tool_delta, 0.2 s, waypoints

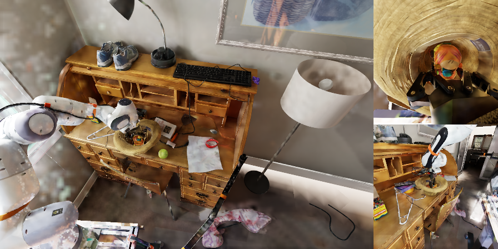R -320 969 716, 0 100 0, 100 0 6, 64. Camera 1028, 0 75 66, 100 0 0

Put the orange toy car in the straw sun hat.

R500499501500500499460
